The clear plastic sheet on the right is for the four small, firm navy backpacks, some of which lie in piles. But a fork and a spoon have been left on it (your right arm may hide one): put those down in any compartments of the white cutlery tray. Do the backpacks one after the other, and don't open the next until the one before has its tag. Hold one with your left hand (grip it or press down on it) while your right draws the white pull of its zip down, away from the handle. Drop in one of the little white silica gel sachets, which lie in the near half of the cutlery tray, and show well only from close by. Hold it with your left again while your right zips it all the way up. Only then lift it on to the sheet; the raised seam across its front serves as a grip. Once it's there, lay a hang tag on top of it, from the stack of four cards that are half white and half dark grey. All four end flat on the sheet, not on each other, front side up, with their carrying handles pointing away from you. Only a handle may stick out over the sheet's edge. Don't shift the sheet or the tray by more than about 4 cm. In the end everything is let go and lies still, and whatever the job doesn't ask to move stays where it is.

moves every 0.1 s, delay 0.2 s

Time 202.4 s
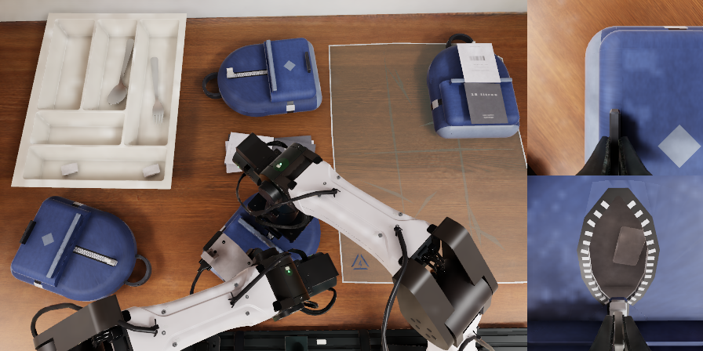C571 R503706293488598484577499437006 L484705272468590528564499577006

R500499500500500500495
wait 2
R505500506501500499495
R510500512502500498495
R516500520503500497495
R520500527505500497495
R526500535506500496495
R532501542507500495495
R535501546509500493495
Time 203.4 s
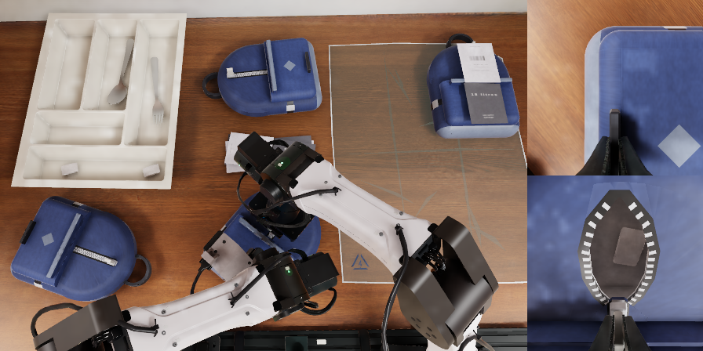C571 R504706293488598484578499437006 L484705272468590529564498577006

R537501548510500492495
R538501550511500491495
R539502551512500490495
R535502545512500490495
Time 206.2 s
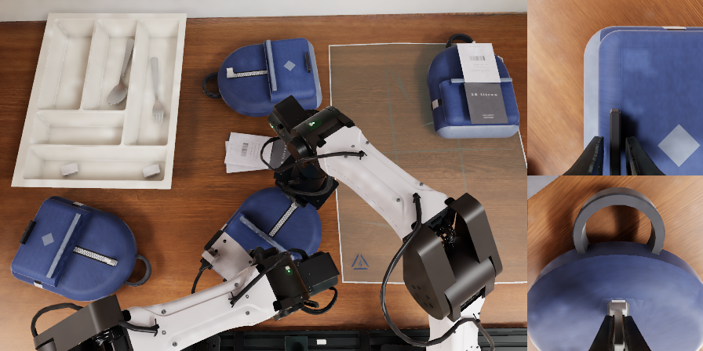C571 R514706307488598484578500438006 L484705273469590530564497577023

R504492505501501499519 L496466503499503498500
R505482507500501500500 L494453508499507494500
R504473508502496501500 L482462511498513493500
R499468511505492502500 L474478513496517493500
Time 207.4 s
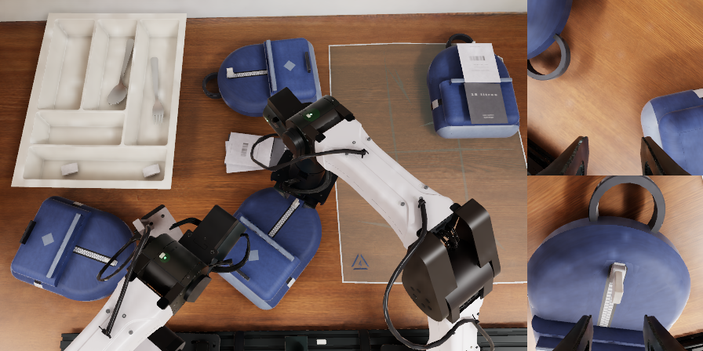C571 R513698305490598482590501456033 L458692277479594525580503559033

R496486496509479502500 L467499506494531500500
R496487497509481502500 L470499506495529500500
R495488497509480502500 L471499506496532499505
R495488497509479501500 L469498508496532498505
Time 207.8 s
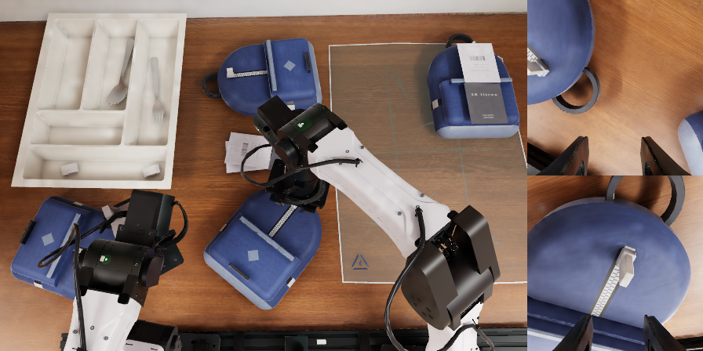C571 R511697302492598484596503473033 L445691279483596522589505546033

R496488498508480501500 L472497509497531498500
R496487497508480502505 L472494512499532498500
R496487497508479502505 L467489517502532498500
R496486497508480502500 L468486519504529499500
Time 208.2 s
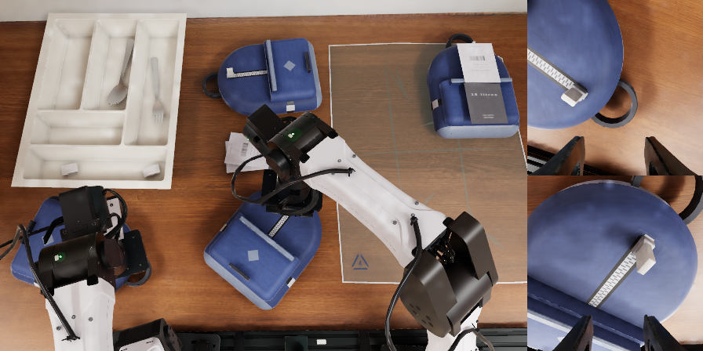C571 R509697300494599486600504492034 L433694279490598515596506528037

R495487497509479502500 L466487519504529500500
R495487496509479501500 L463487519505529500500
R496487497508480501500 L463487519505526500500
R495487497508480501500 L462487518505527500500
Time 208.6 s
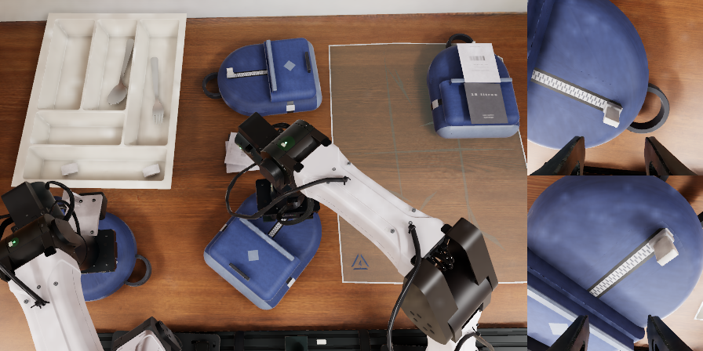C571 R507696298496599488599505511037 L423694281498599513600501506037

R496487498508480501500 L462488518506526501500
R496487497507481502500 L464488516505523501500
R495486496508478502500 L469489514505521501500
R494486495508476501500 L473488513505518501500
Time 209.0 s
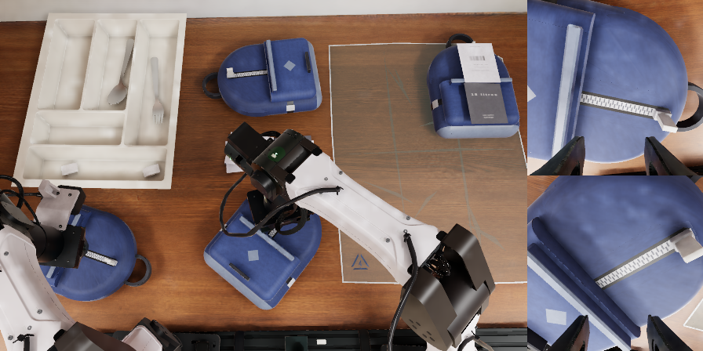C571 R505696295498599490595505529037 L411694284504599512599497486037

R495487497507480501500 L481489510505513501500
R495487497507479501500 L488490509505509501500
R495486498507479501500 L493490508505506501500
R496486498507481501500 L494490508505504502500
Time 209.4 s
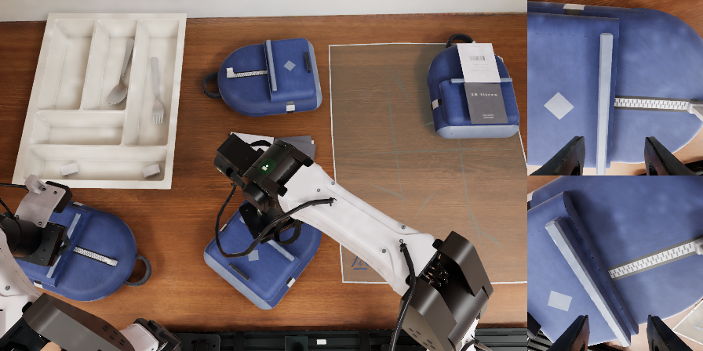C571 R502695292500600492588504548037 L404693286507599512596496472037

R495485498506482502500 L494490508505502502500
R496485499506483502500 L494490507505501502500
R496484498506483501500 L495492506504501501500
R496484499506486502500 L497495504
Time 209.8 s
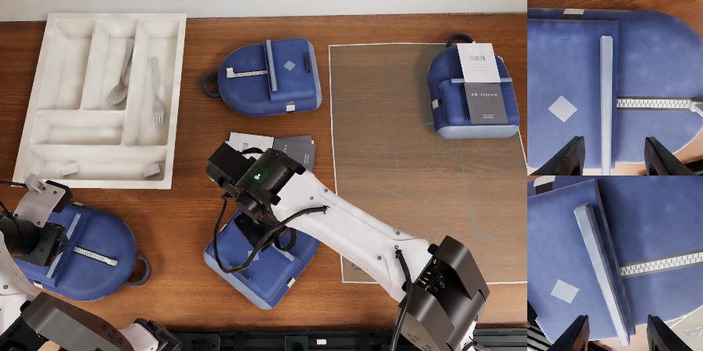C571 R500695290501600494578503563037 L404692287507599513595497469037

R495484501506487502500 L499497502
R496484501506487502500
R497484503506490502500
R497484504506493503500
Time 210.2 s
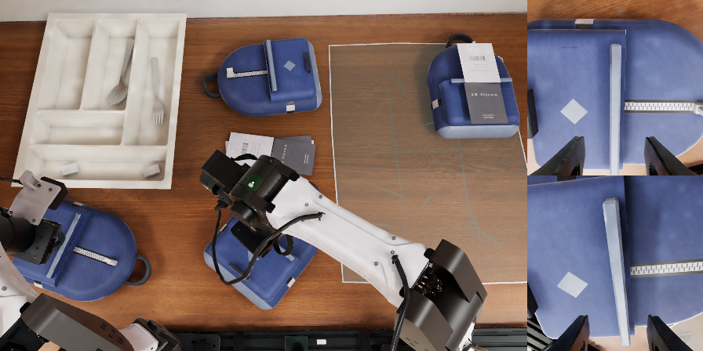C571 R499695289502600496569502572037 L403691288507598516595499468037

R498484505505496503500
R499484505505497503500
R499484504505498503500
R499484505505498503500
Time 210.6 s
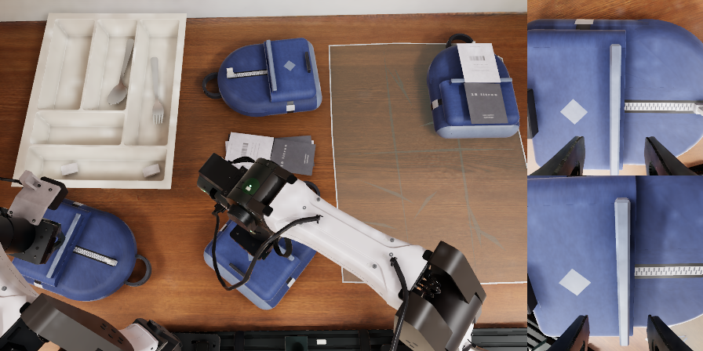C571 R499695288503600496565501576037 L403691288507598516595499468037

R499486504504498503500
R498491503503499502500
R498495502
R498498501
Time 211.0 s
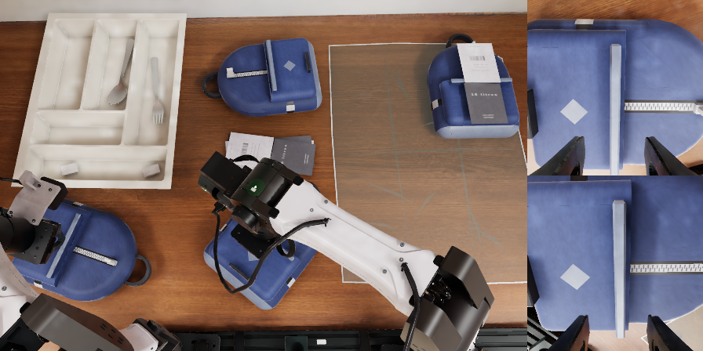C571 R499692289501600500564500577037 L403691288507598516595499468037

R499498501
hold
hold
hold
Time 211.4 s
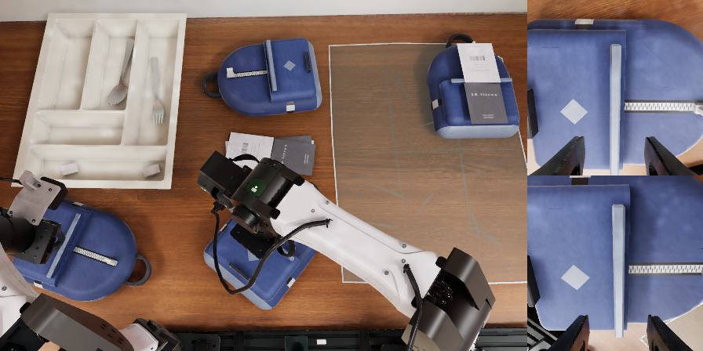C571 R498691289500600501563499577037 L403691288507598516595499468037

hold
R500506501 L500506500
R500512501 L500512500
R500520501 L502520498
R503526499 L504527496
R506528497497500497500 L506527495498500498500
R507527497497500496500 L506524495498500498500
R507525498497500496500 L506521495498500497500
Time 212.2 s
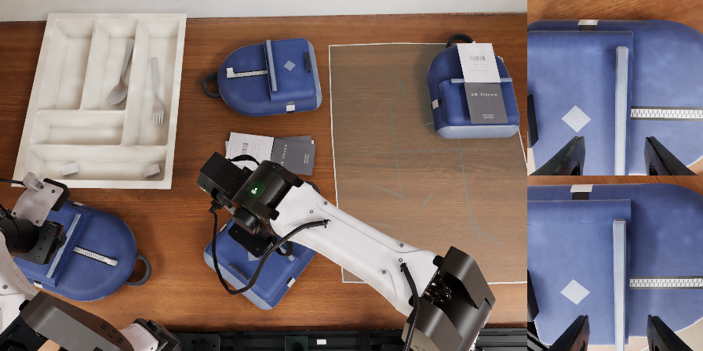C571 R497694290498600503563499577037 L402695289505598518595501468037

R507524498497500496500 L505518496497499497500
R507524498497500496500 L505517496498499497500
R507526498497501496500 L505519496498500497500
R508527497497501496500 L506520496497500497500
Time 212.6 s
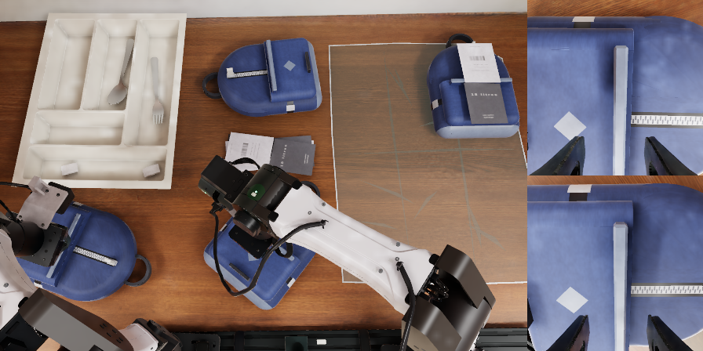C571 R497696291497600503563499578037 L402698288505598518595501468037

R508528497496501495500 L506520496497500497500
R508524497496501495500 L506517496497500497500
R508522498496501496500 L506514496497500497500
R508522497496501496500 L506512496498500498500
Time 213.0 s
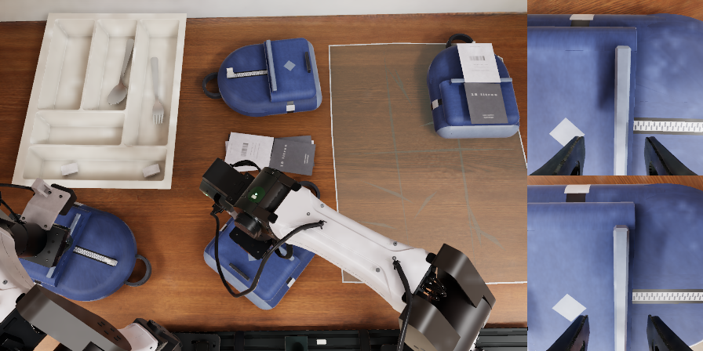C571 R497699291497600503563499578037 L402701288505598518595501468037

R508522497496501495500 L505511496498500498500
R508521497496501495500 L506511496498500497500
R508520497496501495500 L505509496498500498500
R507518497497500496500 L504508497
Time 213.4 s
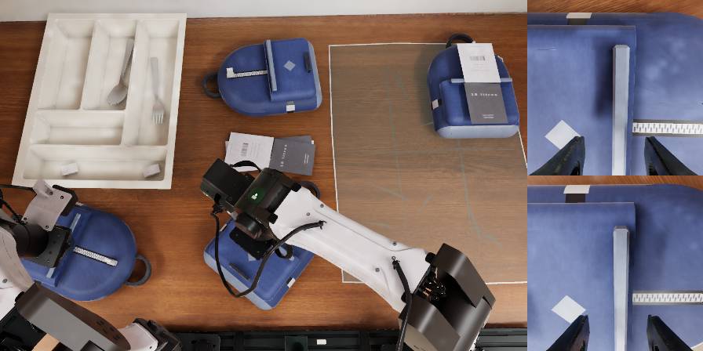C571 R497699290497600503563499578037 L402702288505598517595501468037

R504513498498500497500 L503505498
R502506500 L501503499
R500502501
hold
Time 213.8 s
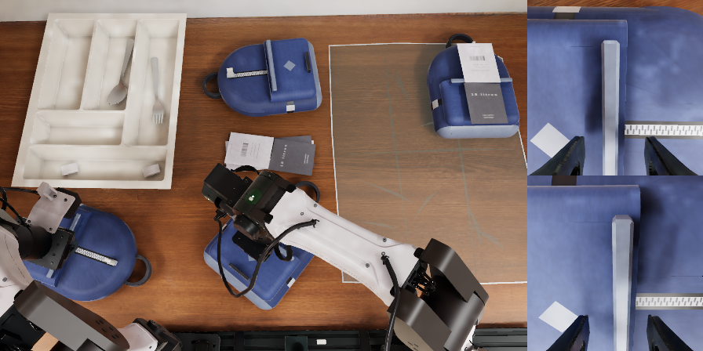C571 R498704289501600501563499578037 L403704287507598516595499468037

hold
hold
R500500501500500500463 L500500500500500500463
R500499501500500500463 L500500500500500500463
R500499501500500500487 L500500500500500500488
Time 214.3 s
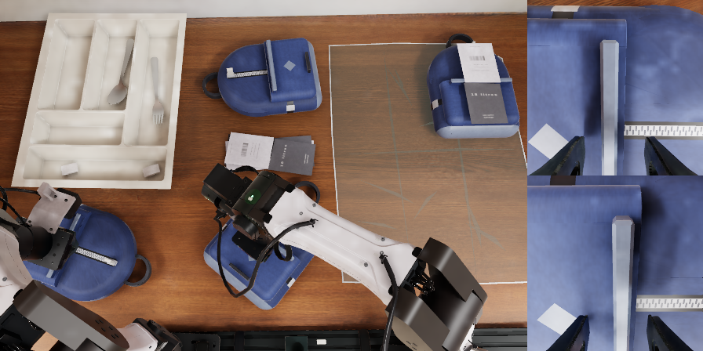C571 R498704289501600500563499578026 L403704287507598516595499468025

R500499500500500501492 L501500500499500499493
R500499500500500501492 L501500500499500499493
R500499500500500500492 L501500500499500499493
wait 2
R500489500500499500492 L499490501500497500493
R500479500501497500492 L499481501500494500493
R510466510503493501492 L498458501501489501493
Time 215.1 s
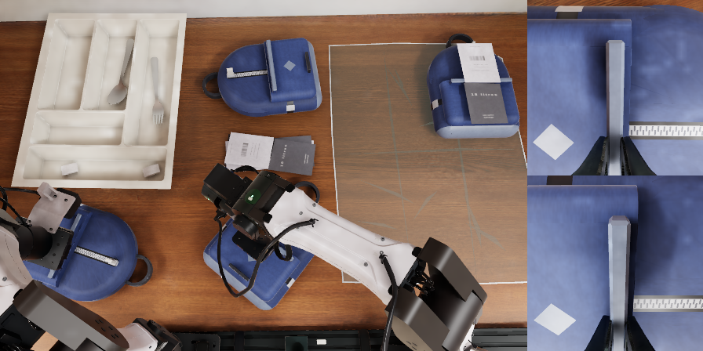C571 R498704289501600501563499578009 L403704287507598516595499468009

R517455522507489503492 L494438505502485503493
R525459531508488504492 L495436510505483507493
R528462534510488505492 L500444512507483510493
R529469533510487505492 L511453508506484508493
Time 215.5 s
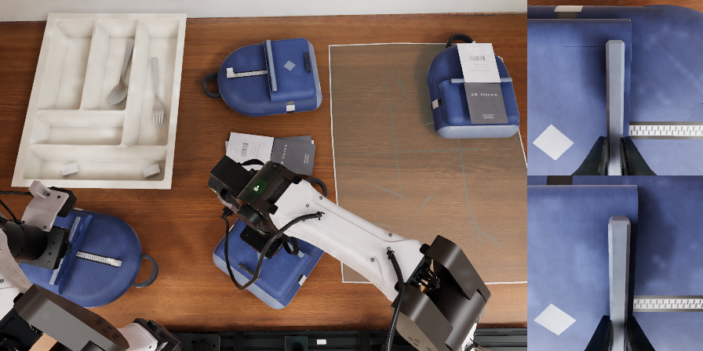C571 R504701291505600498558498581009 L406695285512599511597490479009

R522476522507489503492 L509465506505487506493
R524481520506489501492 L515474507505487506493
R526484521506489501492 L524482506505487506493
R532483525507489501492 L535486505504486505493
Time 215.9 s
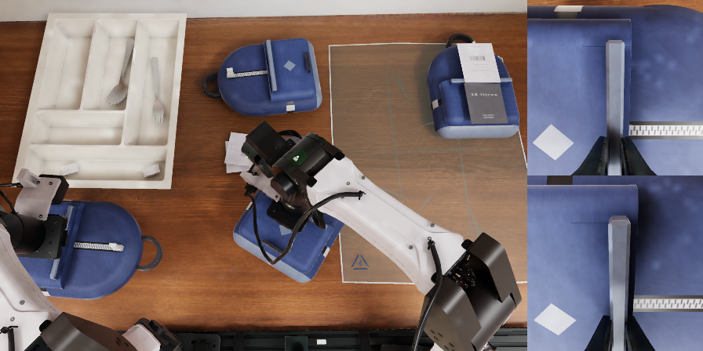C571 R513695301502600504551496586009 L410685286508599513599493492009

R526482520507491501492 L528491500503488504493
R524481521507490501492 L528495500502486503493
R525481523507489501492 L531496499502485503493
R529482528507488501492 L538496500503484503493
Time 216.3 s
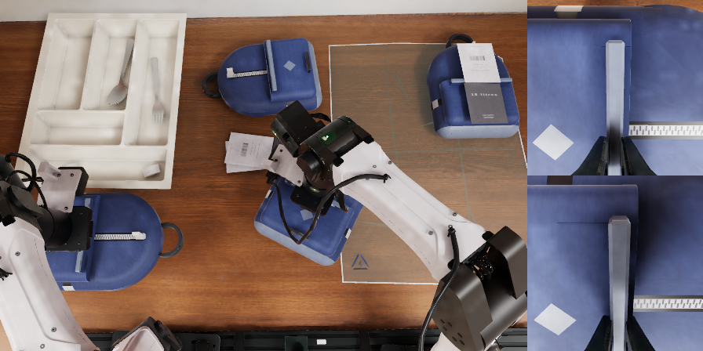C571 R522695309503600506545494589009 L420683288504599515600496501009

R522482523507490501492 L526495500504485503493
R520481525508489501492 L525496500503484502493
R520480529508489502492 L529498500503484503493
R523479535509489501492 L536499500503483503493
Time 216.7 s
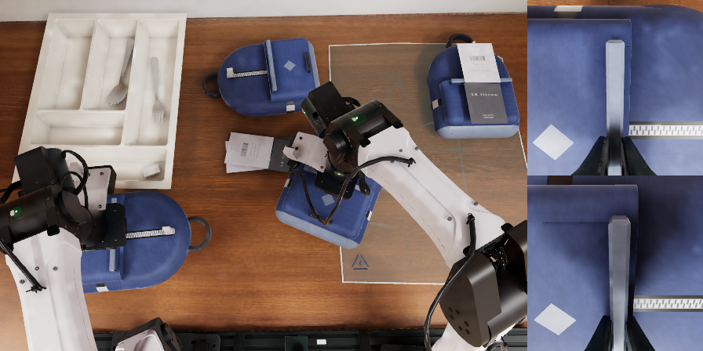C571 R532695316503600508538492592009 L433684288502599515599496510009

R516480531508491502492 L525497500504484502493
R514483532507490501492 L522498501504482502493
R515488534506489500492 L526500501504482503493
R520489539506489500492 L534501502504482503493
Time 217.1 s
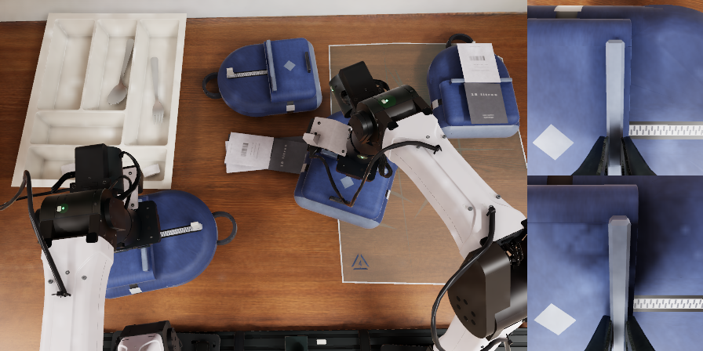C571 R540692324502599513531487594009 L445685288501599513598497520009

R515488531506491500492 L523499502505483502493
R512487532506490500492 L522501503505482502493
R511486536506489500492 L526504504504482503493
R515487542506489500492 L533506504503482502493
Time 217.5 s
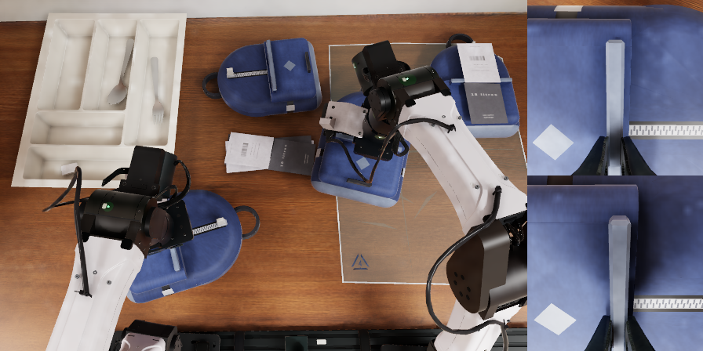C571 R547692334503599515524484596009 L456686288498599514595497530009

R513488530505492500492 L523503504503483502493
R513488529505491500492 L523502505505483502493
R512487533505490500492 L528501508506483502493
R514486541506489500492 L535502509506483501493
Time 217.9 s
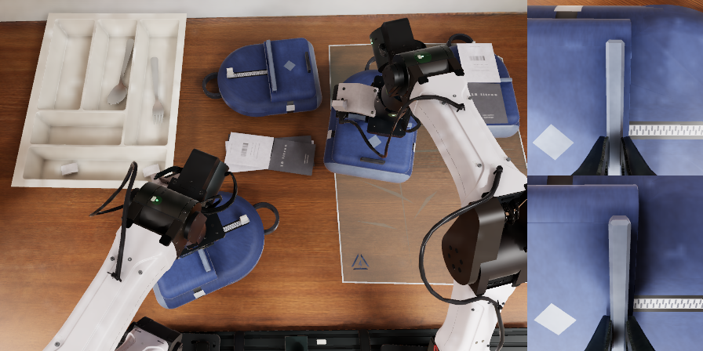C571 R553692345503598519516481597009 L467690287495599511591500541009

R512489530504492500492 L526498510507485500493
R511492528504492500492 L529495513509484499493
R510492530505491500492 L534494514509484499493
R512494537506490500492 L542497514508484499493
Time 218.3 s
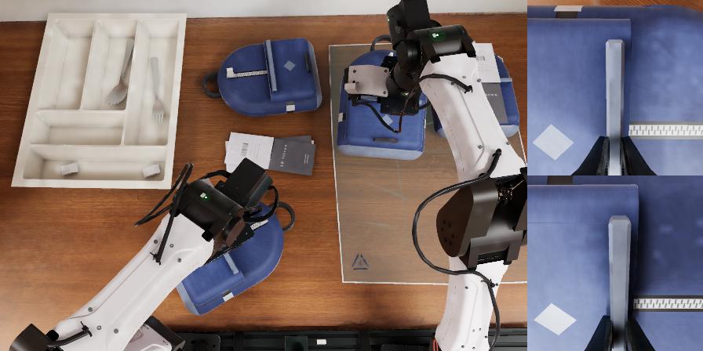C571 R559692356503598522509478597009 L477694286491599509586504551009

R510494526504492500492 L530495512507486498493
R504502515503494501505 L524502512507488498493
R497506506503496502500 L521507512508490498493
R493508504503497502500 L521511511507492498493
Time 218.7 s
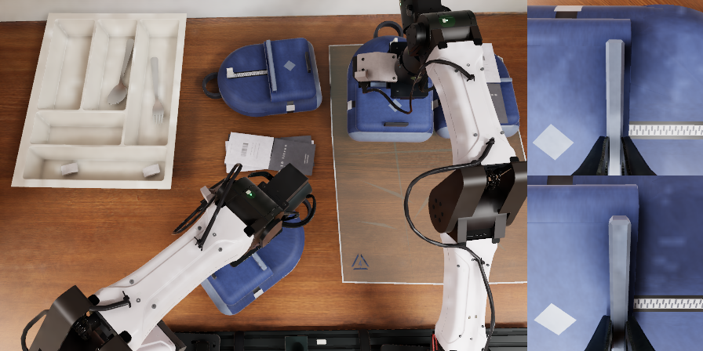C571 R564694365503597524502476597009 L487697287488599509579504561009

R494507501501498502507 L512511508505494499493
R494497505503499502500 L504511506505496500493
R494497504502499502500 L499507504504498501493
R494499507 L497503502503499502493
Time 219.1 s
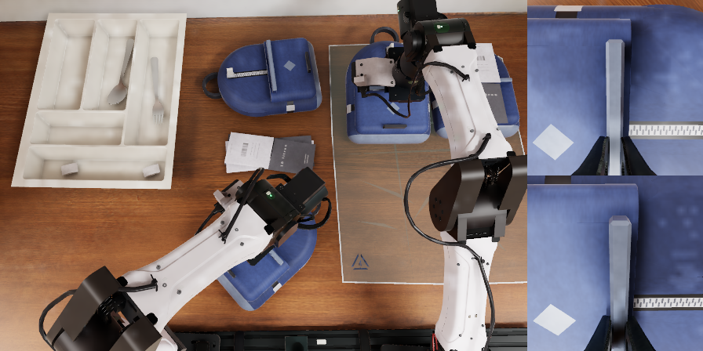C571 R564700366502597524500476597009 L493702289490599511574500567009

R494502508 L497501502503500502493
R494503510 L497501502503500502493
R495503509 L496501502502500502493
R495503509 L496501503
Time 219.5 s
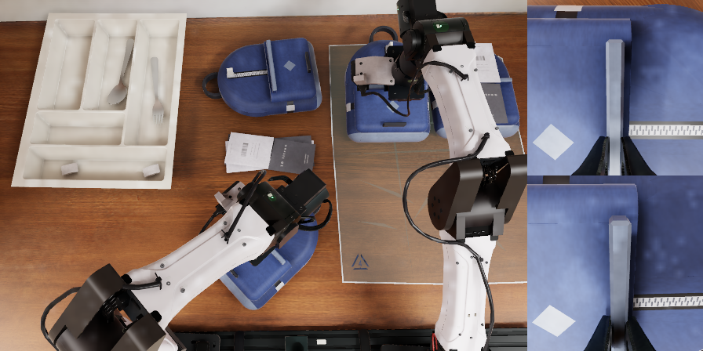C571 R564700368502597525500475597010 L494703289491599512573499568009

R495504509 L496500502
R495506510 L497500502
R495505509 L497500501
R495504507 L498500501
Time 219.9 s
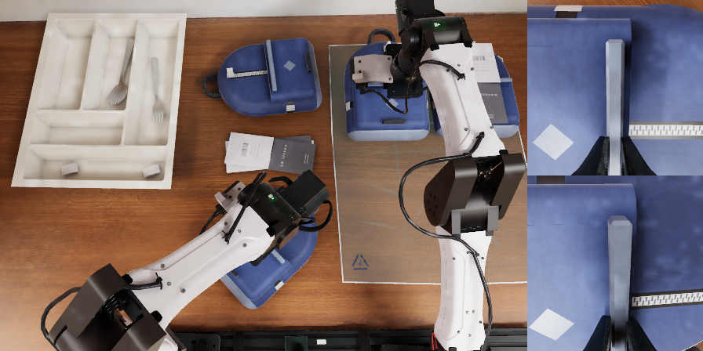C571 R564701370502597526499474597010 L494704289490599513573499568009

R495503505
R495502504
R495502503
R495502503
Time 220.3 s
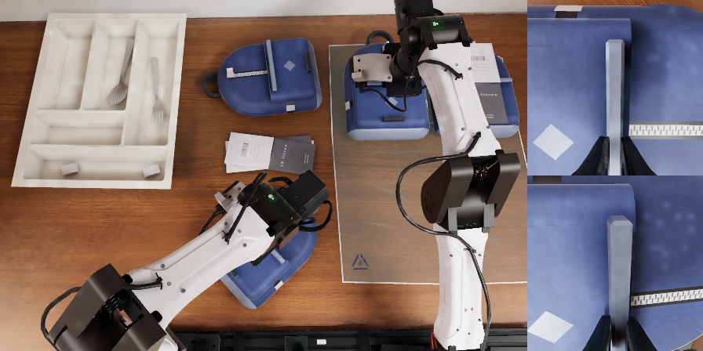C571 R564702371502597526499474597010 L494704289490599513573499568009

R496501503
R496501503
R496501501
R497500500
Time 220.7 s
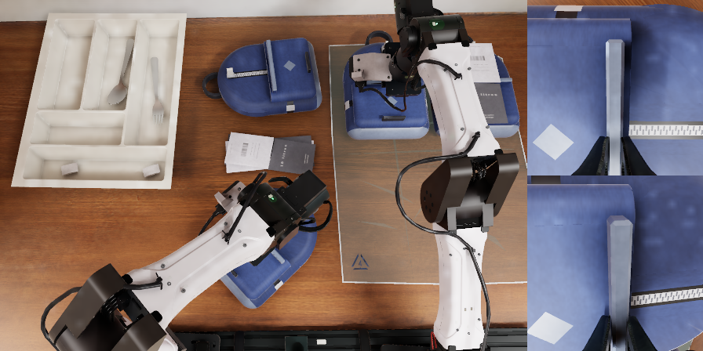C571 R564702371502597526499474597011 L494704289490599513573499568009

R497500499
R497500499
R498500499
R498500499
R498500499
hold
R499500499500500501530 L499500500501500500529
R499500499500500501530 L499500500501500500529
R502500497499500499516 L502498500500500499518
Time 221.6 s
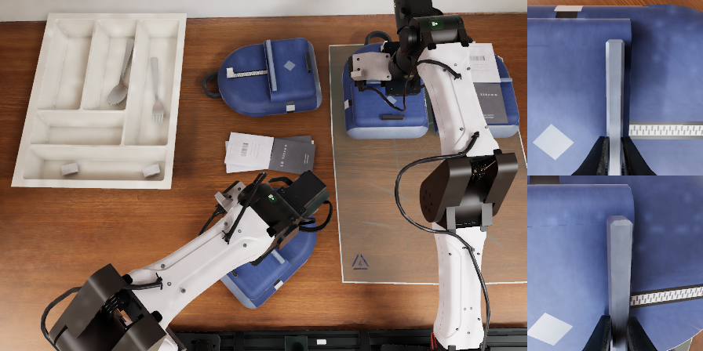C571 R563702372500596527499473596017 L493704289489598514573499568013

R504498496 L506496500499500497500
R503498496 L507497500499500496500
R503498496 L507497500499500496500
R504490495500500497500 L507489499500500498500
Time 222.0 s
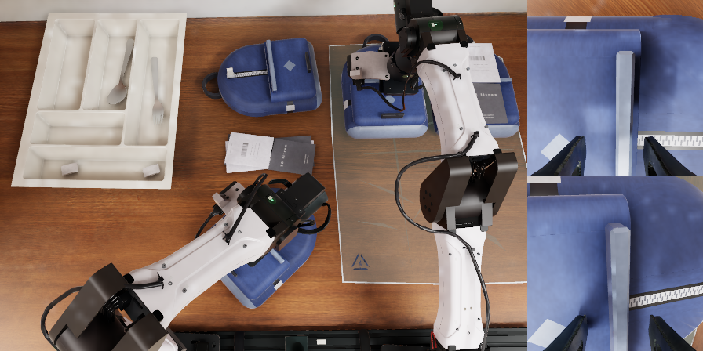C571 R562703373498596527500473596039 L492704290486598515574500568036

R505482494501500497500 L507481500502501499500
R498466489502500499511 L499470496507500502500
R491450483504500500511 L491461491511500506500
R479451481504501502512 L481467486514498506500
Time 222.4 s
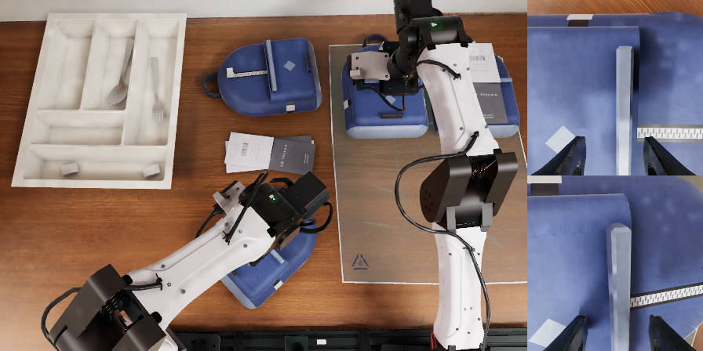C571 R562703372498596527500473596042 L492702289485598514574502567036

R466457481504501504507 L477478487515497505500
R459471479501501505500 L470490483513497506500
R458483478498501505507 L468503482509497508500
R460486478498502505507 L473509485508497507500
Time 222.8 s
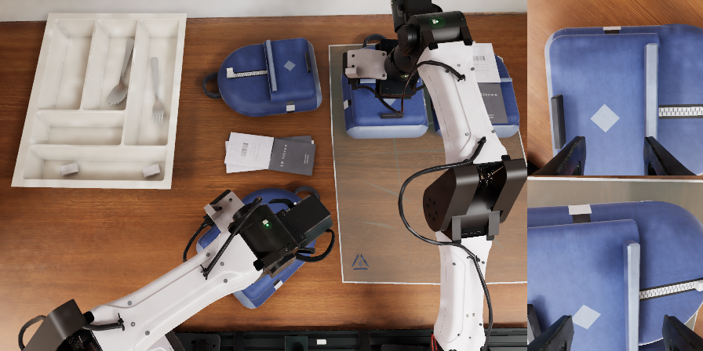C571 R556694366494596526503474596056 L487693283481595524575499566036

R462483479498503505500 L477512487507497506500
R461479479499503505508 L484515492506497504500
R461477479500503505507 L491517498505498502500
R462478478499503505500 L494519501503498502500
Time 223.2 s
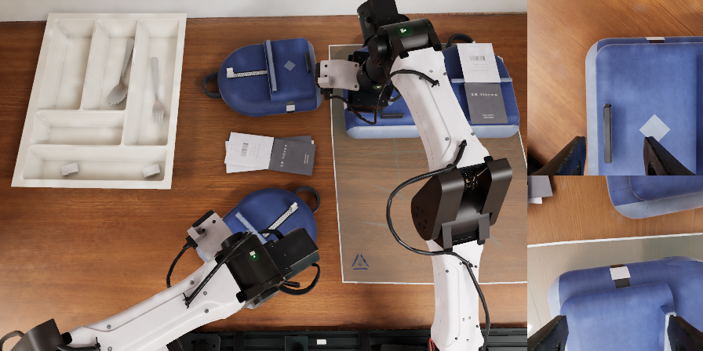C571 R542696360488597520506480598065 L479695277474592529575500566036

R462482478499503506508 L495518500502499502500
R462487478498503506508 L494517500501499503500
R463489479499503506500 L494517499501499503500
R463494482499503507508 L494512499501499503500
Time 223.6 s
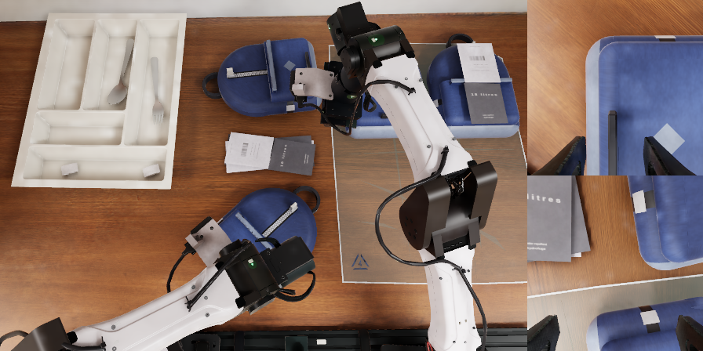C571 R529696353483597515509487599075 L479701277475591532574497567036

R464497482499502507508 L494508499501499503500
R466499483499502507500 L495505500501499503500
R470502485499502506507 L495504500501499503500
R475500488500502505507 L495504500
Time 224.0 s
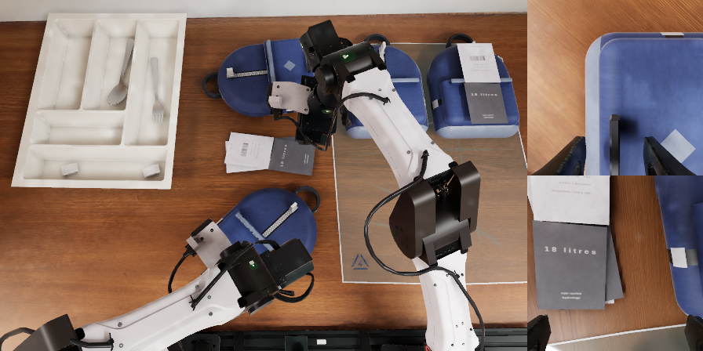C571 R517702347476597510512493599085 L478703276474591532574498567036

R480498491501502505500 L496504500
R484496493501501504500 L497503500
R488494493 L498502500
R489491496502500502500
